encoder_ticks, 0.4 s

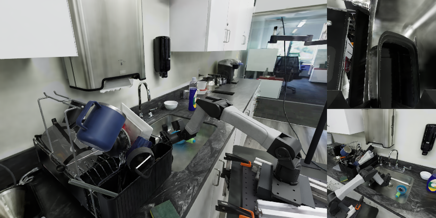R joints -18 166 102 31 -75 50, 523 16 120, 50 86 -14, 4 -19 -98, 39. Camera 97 573 620, 53 -77 -35, -82 -57 -1
1848,3931,3206,2399,1194,2621,39

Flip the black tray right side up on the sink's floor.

1887,3908,3134,2647,1253,2884,38
